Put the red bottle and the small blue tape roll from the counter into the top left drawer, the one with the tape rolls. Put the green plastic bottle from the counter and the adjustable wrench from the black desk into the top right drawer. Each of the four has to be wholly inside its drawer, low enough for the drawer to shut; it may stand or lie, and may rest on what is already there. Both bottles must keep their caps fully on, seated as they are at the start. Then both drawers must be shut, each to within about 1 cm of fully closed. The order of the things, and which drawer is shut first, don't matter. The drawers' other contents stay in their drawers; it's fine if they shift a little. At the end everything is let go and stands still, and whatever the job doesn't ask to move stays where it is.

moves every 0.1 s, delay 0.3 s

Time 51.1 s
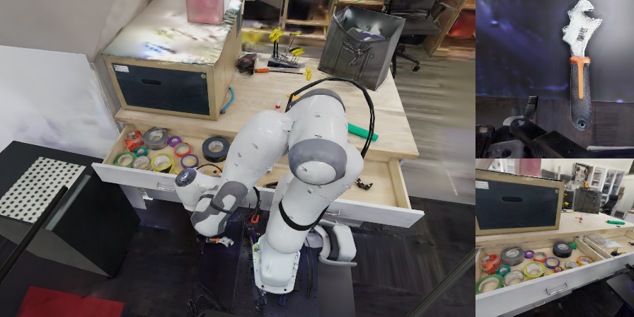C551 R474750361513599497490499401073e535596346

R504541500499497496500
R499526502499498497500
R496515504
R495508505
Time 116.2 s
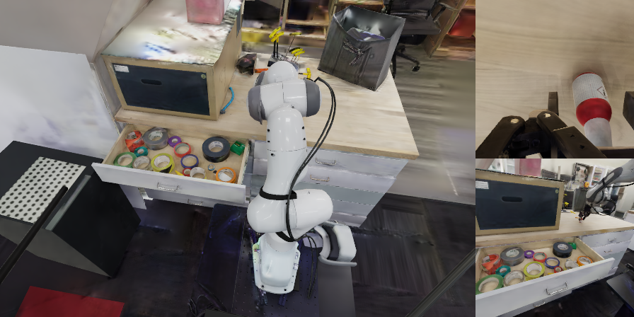C551 R554738533500594534400500500044e533625409

R501500501500500500473
R501500501500500500473
R501500501500500500473
hold
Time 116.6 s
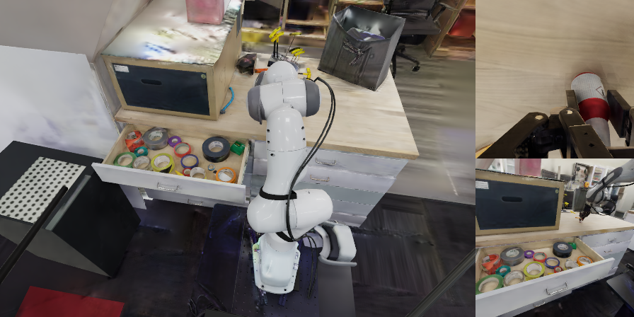C551 R554738533500594534400500500026e533625409

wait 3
R501494500
R500487499
R497473496
R494460492
R479463476499497500490
R464471461497495500490
R447485444496493500490
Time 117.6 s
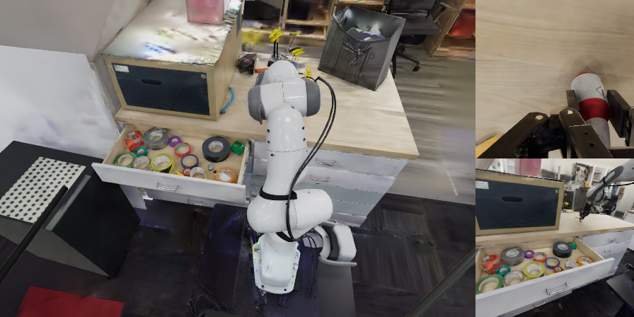C551 R555733534501593536400501500026e533623406

R437494434497492500490
R434498430498491500490
R434499428499491500490
R436498428499491500490
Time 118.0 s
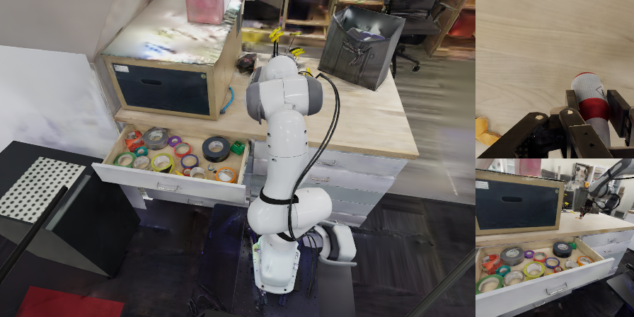C551 R543726525498594535400500494026e530615398

R438497429500491500490
R439496430500490500490
R439496431500490500490
R439497432500491500490
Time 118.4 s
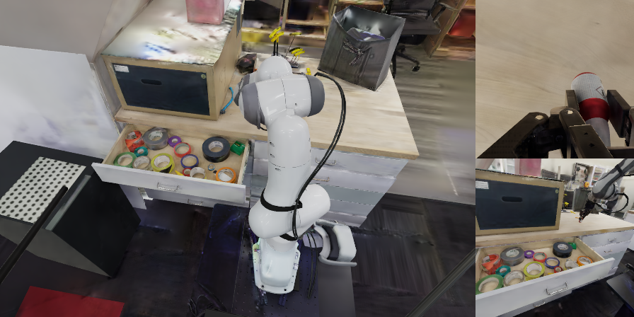C551 R522727506495594533401500484026e527607387

R440498434501491500490
R444510439501492500490
R449521444501492501490
R462540457501494501490
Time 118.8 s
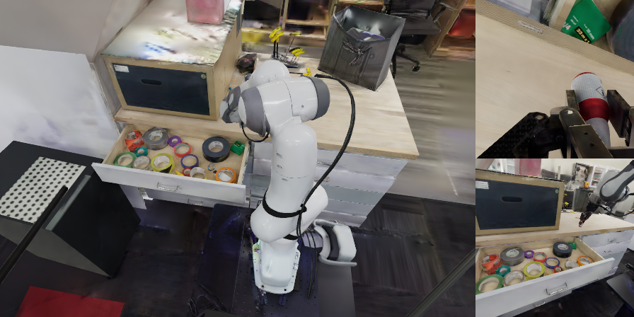C551 R502728488492594532404501473026e527602377

R473554469501496500490
R486565484
R494572496
R500574504
